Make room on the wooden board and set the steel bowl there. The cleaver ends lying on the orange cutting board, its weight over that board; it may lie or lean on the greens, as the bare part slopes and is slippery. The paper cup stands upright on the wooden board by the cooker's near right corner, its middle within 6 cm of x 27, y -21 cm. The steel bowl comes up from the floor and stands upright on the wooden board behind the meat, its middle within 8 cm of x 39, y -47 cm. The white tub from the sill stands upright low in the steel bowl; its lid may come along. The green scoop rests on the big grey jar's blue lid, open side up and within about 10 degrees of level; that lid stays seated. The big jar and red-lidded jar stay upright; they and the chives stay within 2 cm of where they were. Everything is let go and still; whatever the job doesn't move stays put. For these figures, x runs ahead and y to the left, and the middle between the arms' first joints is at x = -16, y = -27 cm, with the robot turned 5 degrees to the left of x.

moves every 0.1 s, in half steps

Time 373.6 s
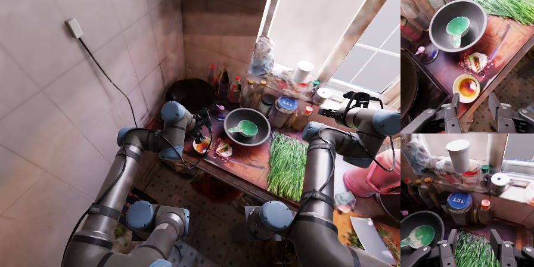C557 R644674398503570571598512484053 L505698382535589529526521406049

R450550556482512532500
R440556559480514533500
R431562562477516534500
R420568563473520535500
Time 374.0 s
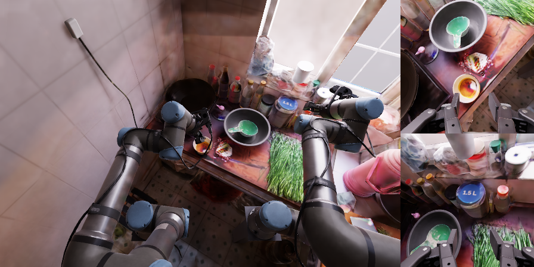C557 R632684408494579561591529472053 L505698382535589529526521406049

R414572562471522536500
R405576559468524532500
R399580554465524529500
R393582548462526526500
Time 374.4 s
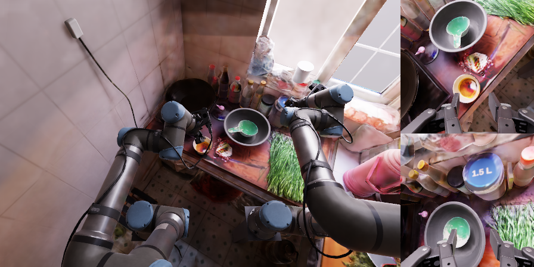C557 R615698419485588545578539451053 L505698382535589529526521406049

R391582542461528524500
R389582532460530520500
R387580527461530516500
R387578518460528512500
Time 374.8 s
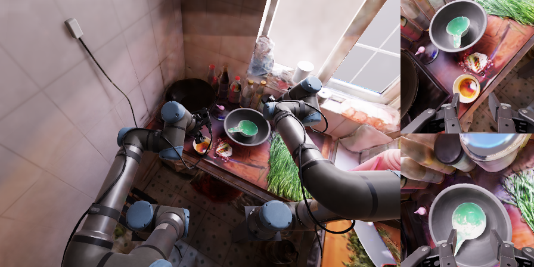C557 R594713425480595525562532429053 L505698382535589529526521406049

R391576513462528507500
R395572505463526502500
R402568499466526499500
R409562495470524496500
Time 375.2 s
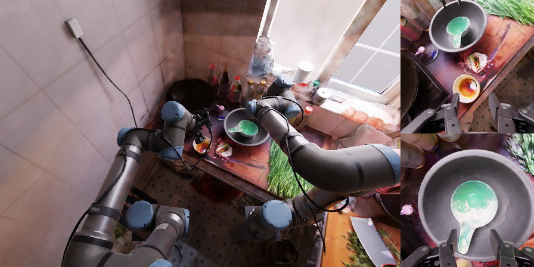C557 R575726426481598506548515414053 L505698382535589529526521406049

R419556492474522495500
R428548490477520494500
R439542491479518494500
R451534489484514494500
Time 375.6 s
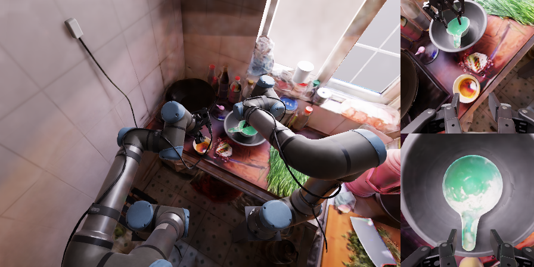C557 R563735424484599494537500407053 L505698382535589529526521406049

R465524494488510495500
R477514494493504498500
R489506499
hold
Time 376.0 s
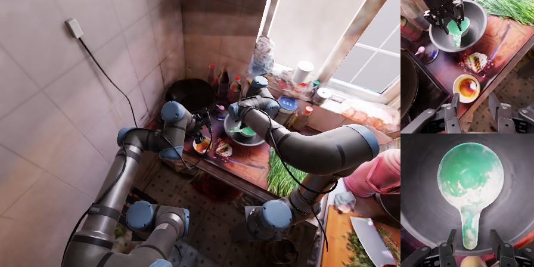C557 R559738424486598490534495406053 L505698382535589529526521406049

hold
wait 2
R496512499
R491522498499502502500
R487532498
